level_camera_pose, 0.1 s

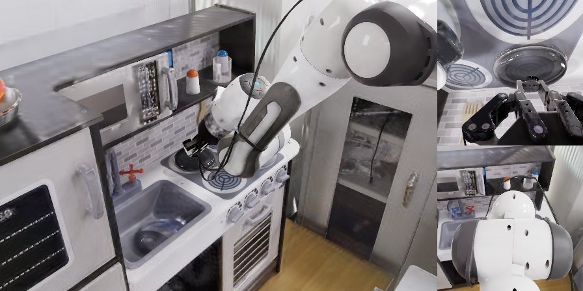R -70 621 938, -41 77 48, -76 0 -65, 30. Camera 737, 0 54 84, 100 1 0
R483655485459577548424500435030

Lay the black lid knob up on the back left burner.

R481657486459577548424500434000
